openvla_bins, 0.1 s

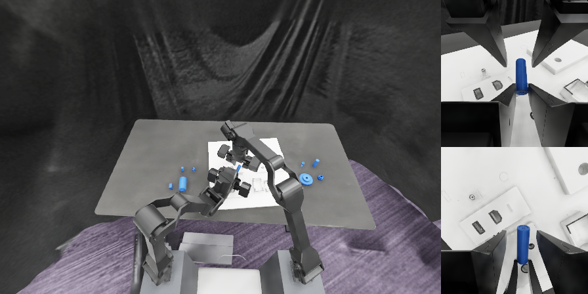R 84 85 901, 7 55 83, 88 36 -31, 34. L 64 124 884, 42 -37 83, 89 35 -30, 11. Camera 844, -2 -62 -78

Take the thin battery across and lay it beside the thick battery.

129 124 124 127 128 128 101 128 128 128 128 128 128 18
